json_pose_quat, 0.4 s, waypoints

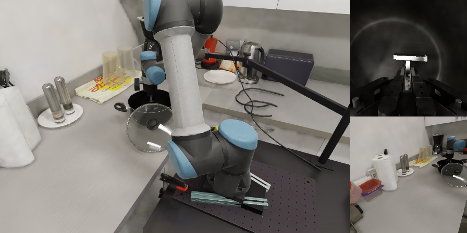R 316 498 42, 1 1 -100, 84 55 2, 8. Camera -521 -38 675, 74 35 -58, 43 -91 0
{"arm": {"position": [0.316, 0.498, 0.042], "rotation": [0.003, 0.477, 0.879, 0.009], "gripper": 0.008}}

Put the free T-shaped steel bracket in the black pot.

{"arm": {"position": [0.314, 0.496, 0.032], "rotation": [0.000, 0.476, 0.880, 0.002], "gripper": 0.000}}
